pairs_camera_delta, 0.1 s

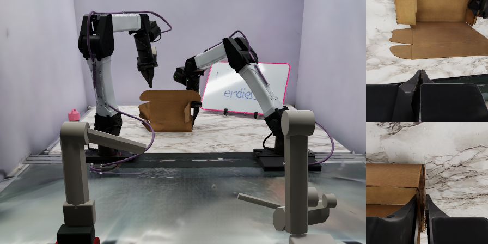R 39 -7 1481, -3 88 47, 100 3 0, 8. L -130 -157 1345, 13 79 60, 99 -14 -4, 0. Camera 461, 0 -96 -29

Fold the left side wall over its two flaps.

R: position x=+2 y=+4 z=-1 rotation rx=+0.0 ry=-1.6 rz=-2.0 grip=-8 | L: position x=+8 y=+8 z=+6 rotation rx=+2.3 ry=+0.4 rz=-1.7
